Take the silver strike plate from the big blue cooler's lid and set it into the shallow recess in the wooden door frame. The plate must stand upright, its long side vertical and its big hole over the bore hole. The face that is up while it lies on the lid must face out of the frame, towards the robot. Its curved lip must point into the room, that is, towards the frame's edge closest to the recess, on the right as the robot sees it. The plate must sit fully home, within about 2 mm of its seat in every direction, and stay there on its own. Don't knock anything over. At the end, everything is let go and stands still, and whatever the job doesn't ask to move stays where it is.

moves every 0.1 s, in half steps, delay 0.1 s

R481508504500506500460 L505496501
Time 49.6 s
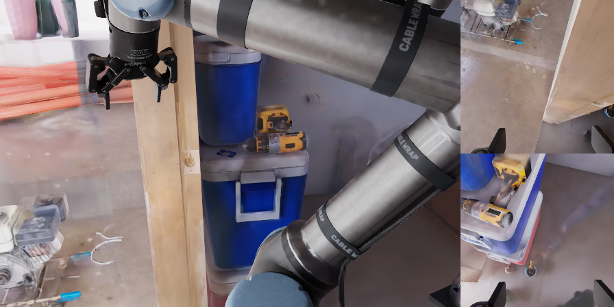C522 R599548499479587544590499544088 L456550429479588543590501543088

R463518508500510500460 L510494501501502502500
R425536515500522500460 L523488503500506504500
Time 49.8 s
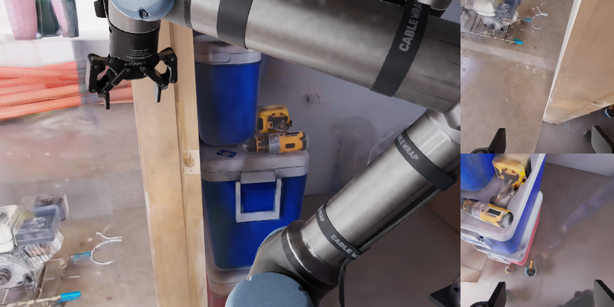C522 R598549499479587544590499544088 L456550429479588543590501543088

R391552521500530500490 L534482503500508507500
R356570528500540500460 L549474503501512509500
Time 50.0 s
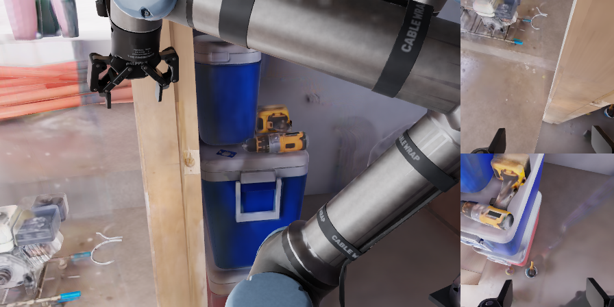C522 R595550500481587545591499540069 L457549429478588543590501543088

R329582533503548501467 L560466503500514512500
R312592536503552501480 L574458502502516515500
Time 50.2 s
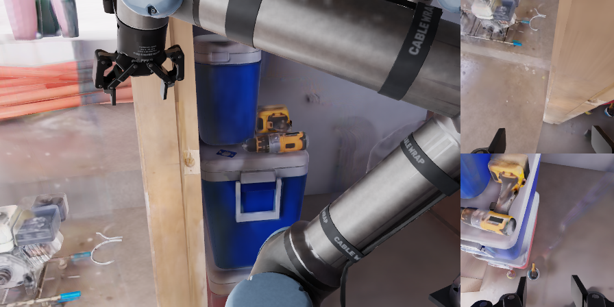C522 R587554502485588546594499533048 L459548429478587544591503541088

R303598537503554501481 L587452501501518518500
R299604539503554501490 L598446500502522520500
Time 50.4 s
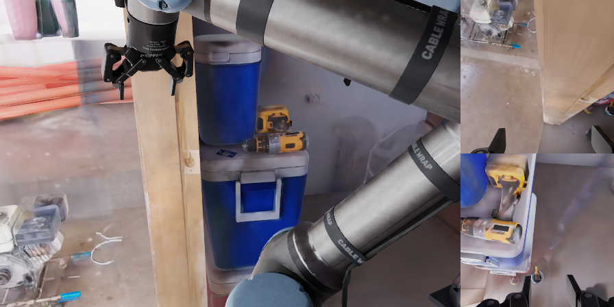C522 R576560504490587547597499523036 L464546429477587544592505538088

R298604540503552501500 L605442500503524521500
R298608540503550501500 L607442496503524521500
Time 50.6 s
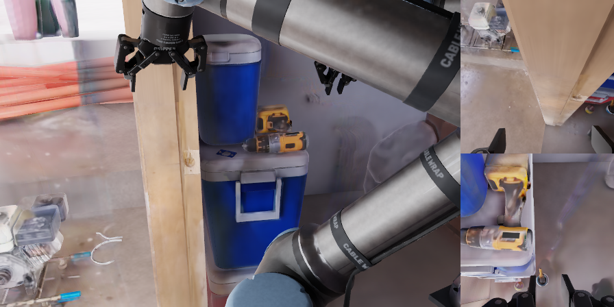C522 R564566507495587549599499511029 L469543429475585546594509534088

R300612541503548501500 L606442494503524521500
R301618542503546501500 L600446491504522519500
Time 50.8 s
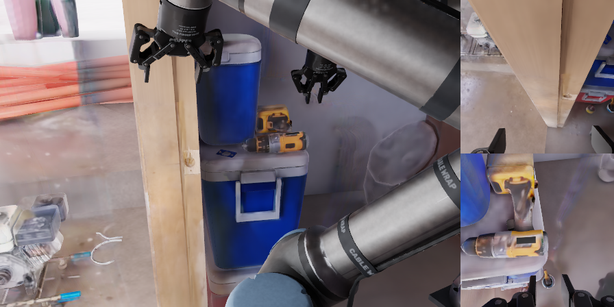C522 R552572509501587549600499501029 L476539429474584548595513529088

R304622543501544502500 L594450490504520519500
R314624544501538502500 L583456490503518517500
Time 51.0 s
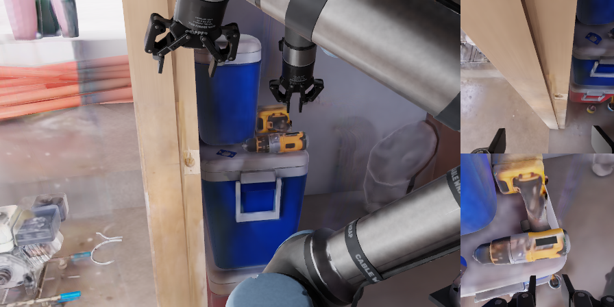C522 R540579512505587549600499491029 L482536429473582550595517525088

R321626544501534502500 L575460490504516514500
R345620542501526502500 L562466491503514512500
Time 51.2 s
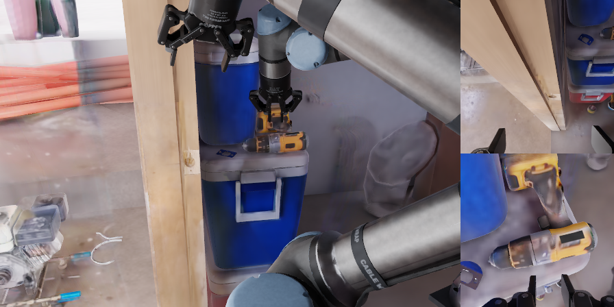C522 R528586514509587549598499482029 L487533428472581551596520521088

R366612536501520502500 L553470491503512510500
R396592530500514500500 L543476493502508508500
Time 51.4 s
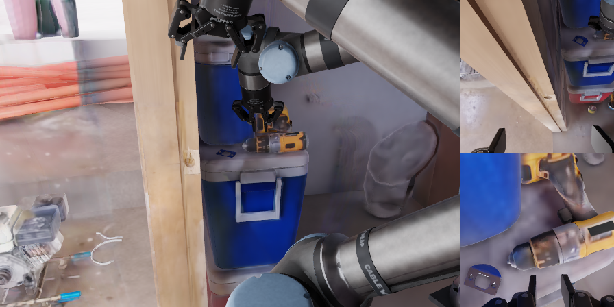C522 R518594517512587548597500476029 L491531428471580553596522518088

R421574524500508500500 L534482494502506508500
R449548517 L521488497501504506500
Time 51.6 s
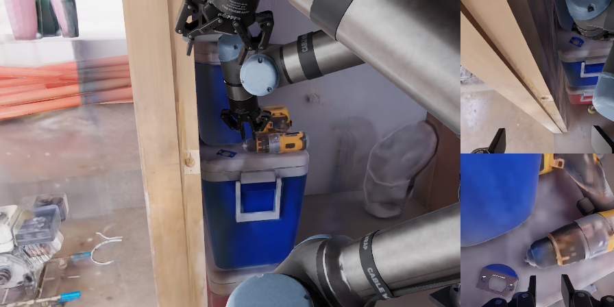C522 R512600519514587548596500473029 L494530427471579554596524516088

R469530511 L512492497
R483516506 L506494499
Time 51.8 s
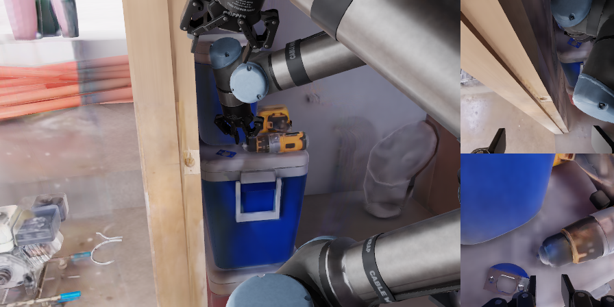C522 R508604520514587547596500472029 L496529427470579554596525515088

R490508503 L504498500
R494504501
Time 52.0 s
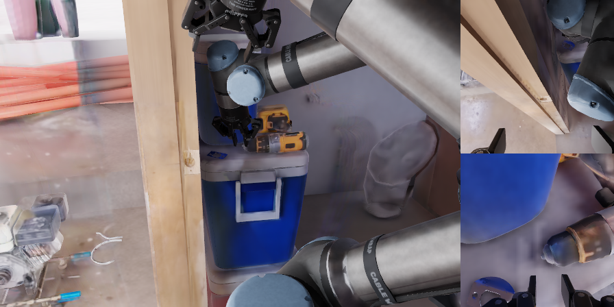C522 R507605520514587547596500472029 L496529427470578554595526515088

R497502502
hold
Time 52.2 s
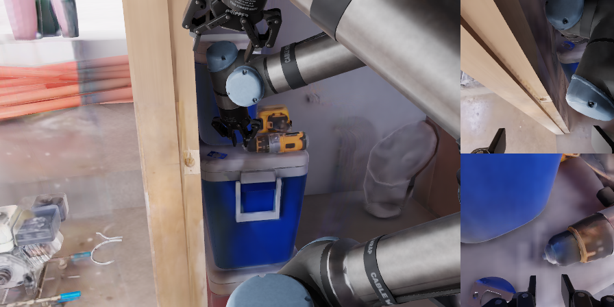C522 R507605520514587547596500472029 L496529427470578554595526515088

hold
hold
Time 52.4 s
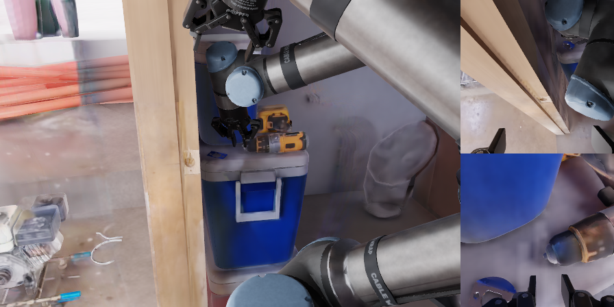C522 R507605521514587548596500472029 L496529427470578555595526515088

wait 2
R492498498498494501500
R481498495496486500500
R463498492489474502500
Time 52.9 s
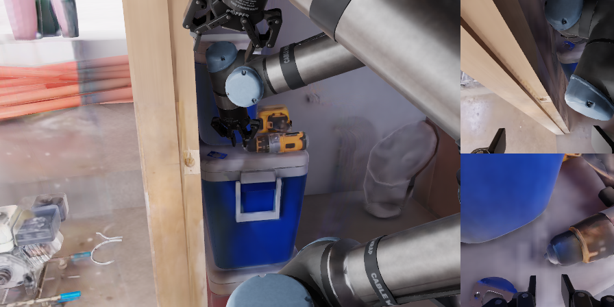C522 R506605521514587548596500472029 L496529427470578555595526515088

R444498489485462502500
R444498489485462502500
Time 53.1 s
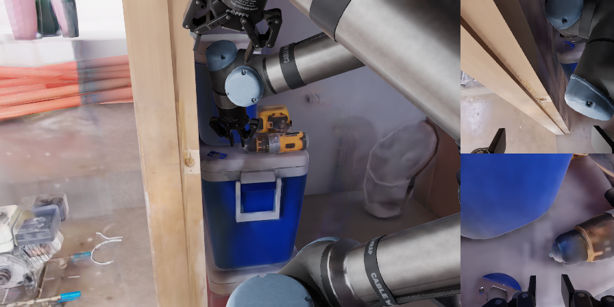C522 R504605520511588547597500477029 L496529427470578555595526515088

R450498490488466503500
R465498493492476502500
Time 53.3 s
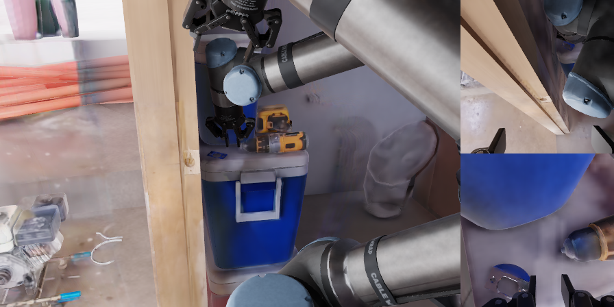C522 R501604519507589545599499485029 L496529427470578554595526515088

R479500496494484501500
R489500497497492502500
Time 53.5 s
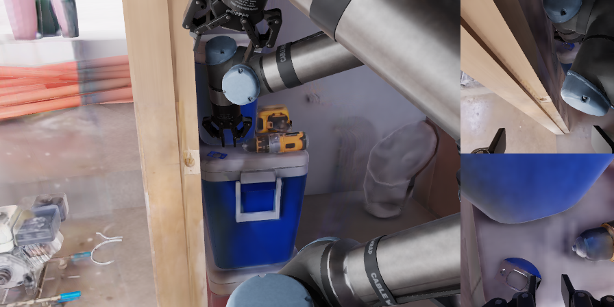C522 R498604519504590543600500491029 L496529427470578554595526515088

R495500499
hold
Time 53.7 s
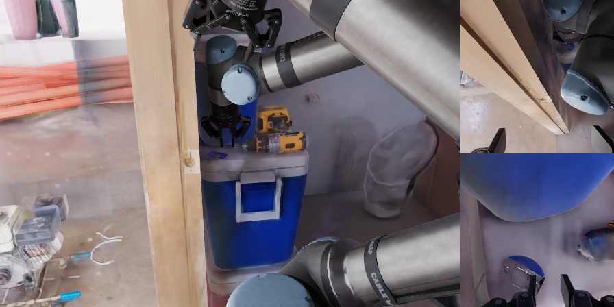C522 R497604519503590542600500493029 L496529427470578554595526515088

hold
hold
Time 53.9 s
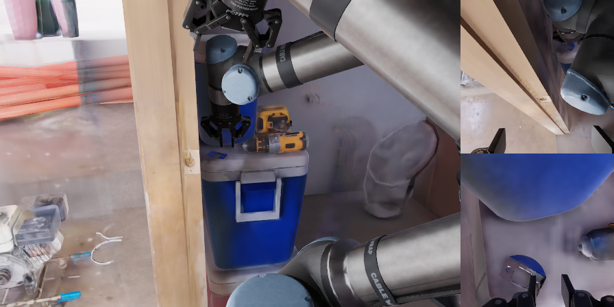C522 R497604519502591542600500494029 L496529427470578554595526515088

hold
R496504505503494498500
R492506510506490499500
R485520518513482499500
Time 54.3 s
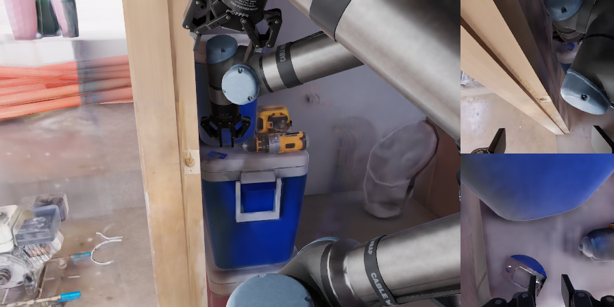C522 R497604519502591542600500494029 L496529427470578554595526515088

R479532524518474499500
R482544520516476500500
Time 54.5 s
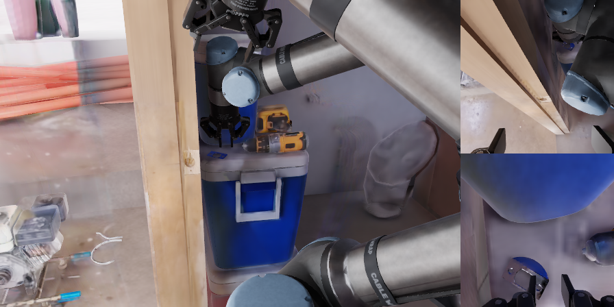C522 R496605520501590544600500498029 L496529427470578554595526515088

R485550518513480499500
R490546511509488499500
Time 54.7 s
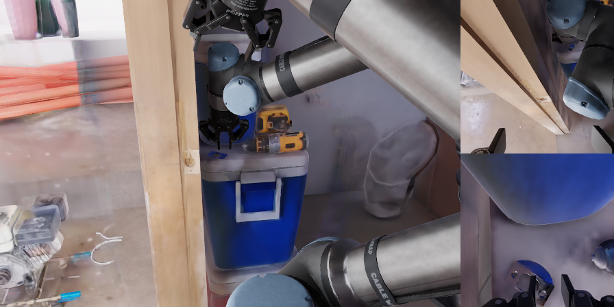C522 R495607521498588548600500503029 L496529427470578554595526515088

R494540506504494500500
R498528501
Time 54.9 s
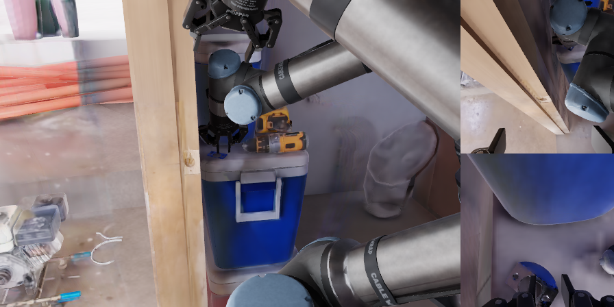C522 R494610522497587549600500506029 L496529427470578554595526515088

R500520500
R502512499502500499491
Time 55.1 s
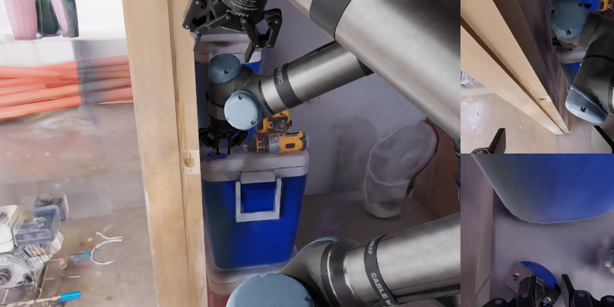C522 R494612523496587550600500507029 L496529427470578554595526515088

R500508500502500499491
R500504500502500499491
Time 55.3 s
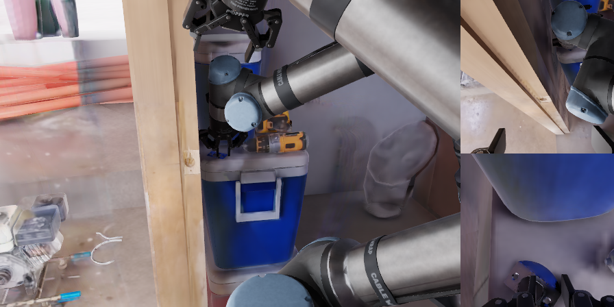C522 R494613523496587550600500507029 L496529427470578554595526515088

hold
R502504499
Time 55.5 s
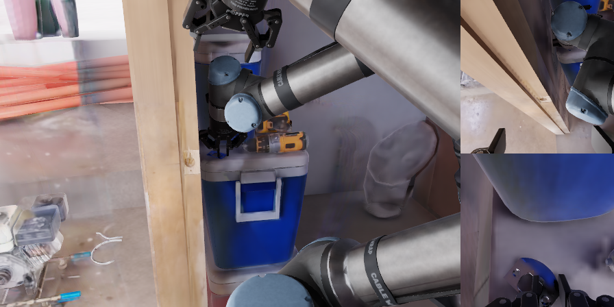C522 R494613523496586550600501507023 L496529427470578554595526515088

R502504499
R502504499
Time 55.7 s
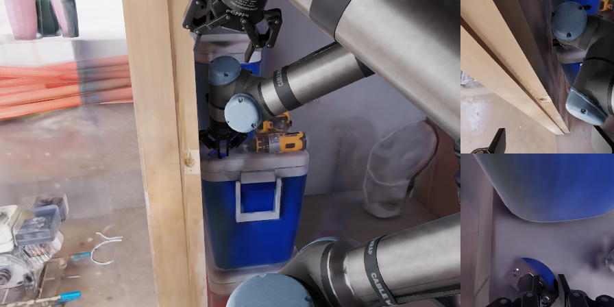C522 R494613523496586551600500507022 L496529427470578554595526515088

R502504499
R502504499
R502504499
R504502500499490498500
R506500499499482498500
R509500499499462498500
R513502499497446499500
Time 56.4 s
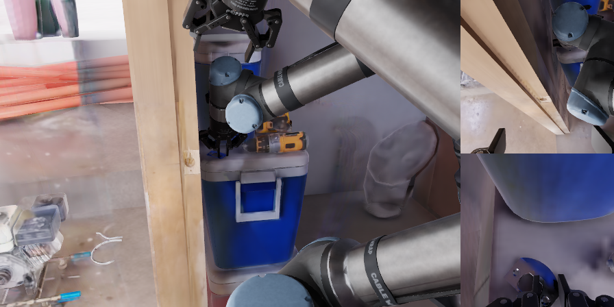C522 R494613523495586551599500510022 L496529427470578554595526515088

R515502498499434498500
R517502497499428498500
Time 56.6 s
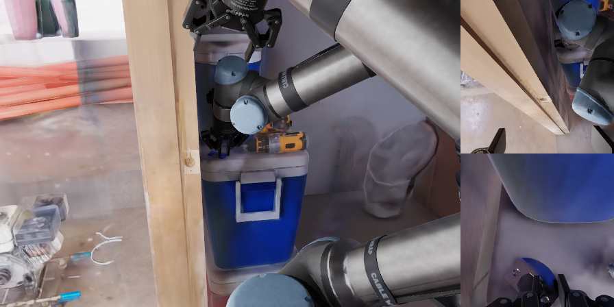C522 R494613523490586549598500520022 L496529427470578554595526515088

R515502498499436498500
R514502496500446500500
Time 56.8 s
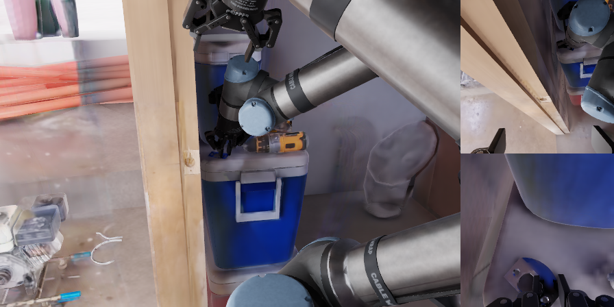C522 R495613523483586547594500535022 L496529427470578554595526515088

R511500498500464500504
R508500498500478500505
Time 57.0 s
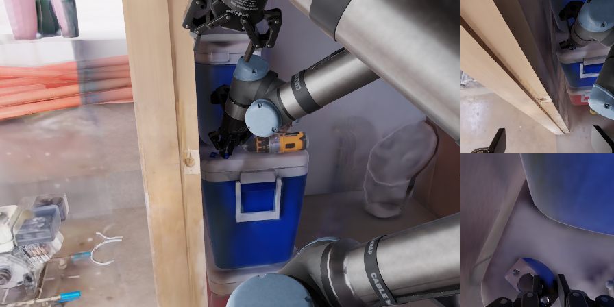C522 R496613523477586545589500546022 L496529427470578554595526515088

R506498499499488498505
R503494498499494498505
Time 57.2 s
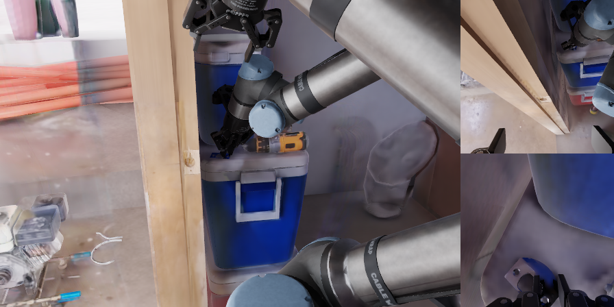C522 R496613523474586543586500551023 L496529427470578554595526515088

R503478493497508499500
R503462489495522499500
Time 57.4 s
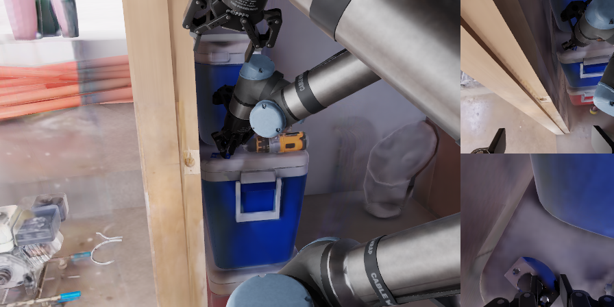C522 R496613522474587543586500552026 L496529427470578554595526515088

R500454481490546499500
R502452476487566498500
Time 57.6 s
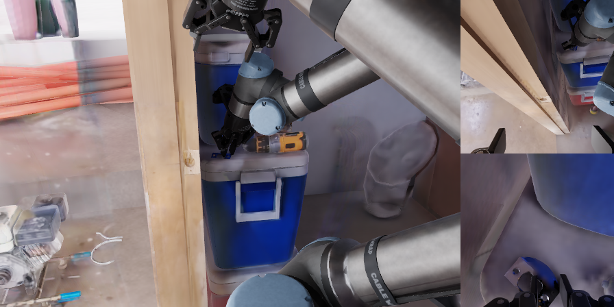C522 R497611522476587543587500549026 L496529427470578555595526515088

R502460473485578498500
R501468471484584496500
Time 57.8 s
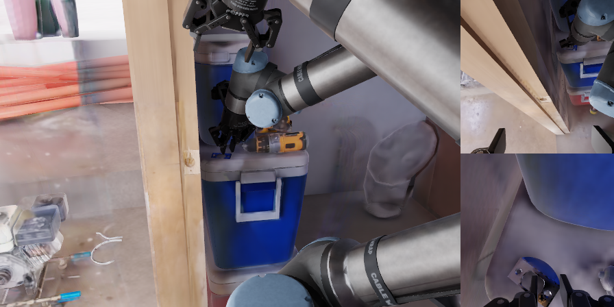C522 R497609520482589543593501537026 L496529427470578555595526515088

R501476474485580498500
R500484477486572497500
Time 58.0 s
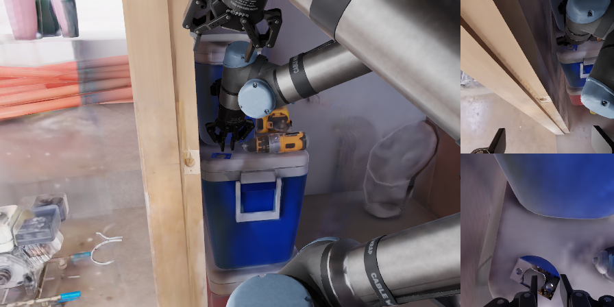C522 R497607519490590542598501521026 L496529427470578555595526515088

R500490481489558497500
R501492486492546498500
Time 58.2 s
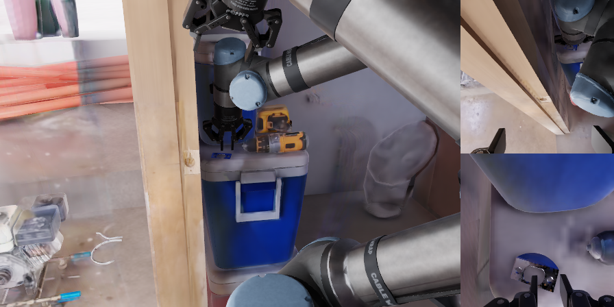C522 R497606517497592540600501505026 L496529427470578555595526515088

R501494490495530499500
R500496496497518499500
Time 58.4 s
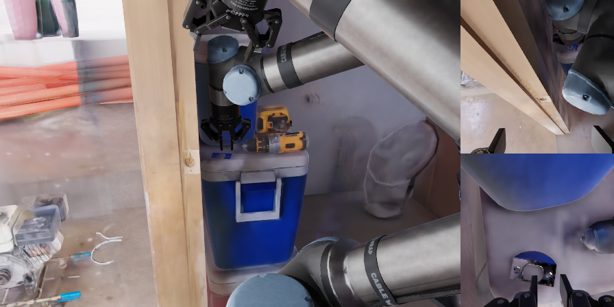C522 R497606516503592538600500493026 L496529427470578555595526515088

R501496497497510499500
R499498498
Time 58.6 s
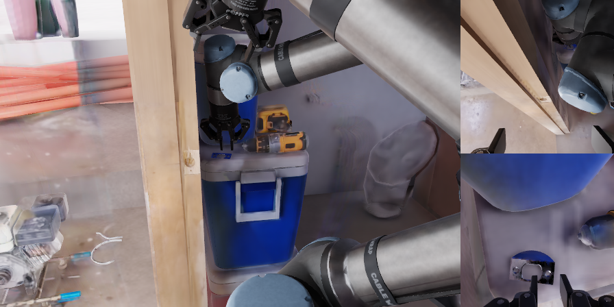C522 R497606516504593538599500490026 L496529427470578555595526515088

hold
hold
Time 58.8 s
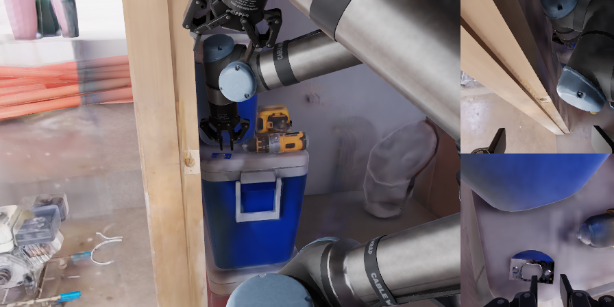C522 R497605516504593537599500489026 L496529427470578555595526515088

hold
hold
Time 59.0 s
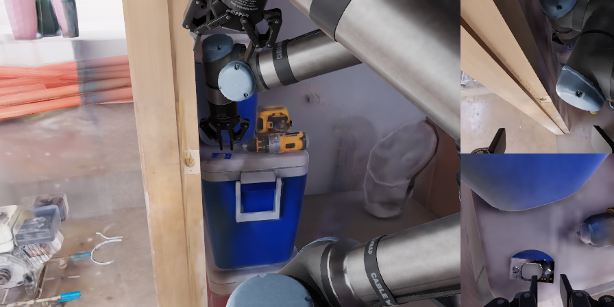C522 R497605516505593537599500488026 L496529427470578555595526515088

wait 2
R500504504
R501510506500504500500
R503522512500510500500
R504534519500514500500
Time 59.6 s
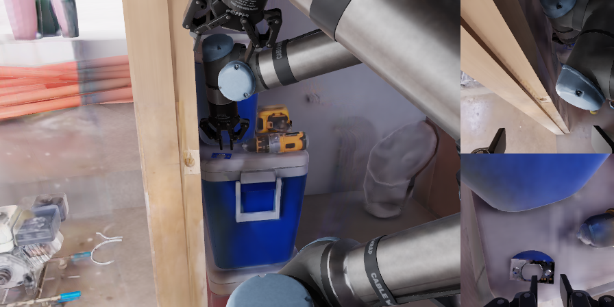C522 R497606516505593537599500488026 L496529427470578555595526515088

R504540519500516500500
R504542519503514501500
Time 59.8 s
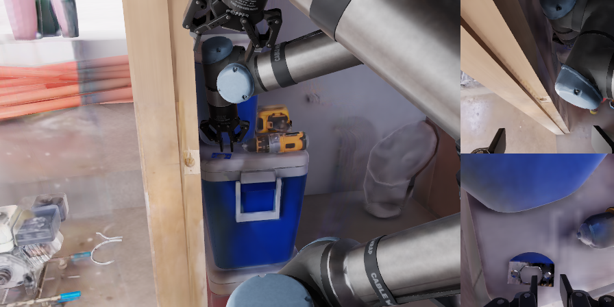C522 R497608517506593536599500485026 L496529427470578555595526515088

R504538514503510501500
R503532510503508501500
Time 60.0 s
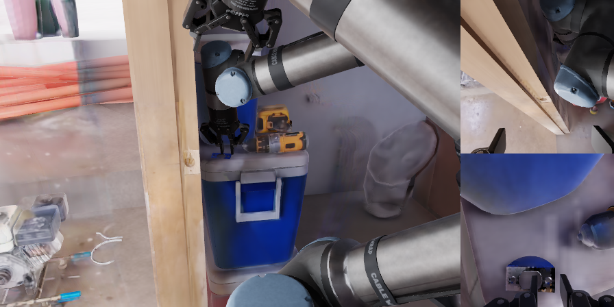C522 R497610518507593536598500482026 L496529427470578555595526515088

R503524505
R502516503
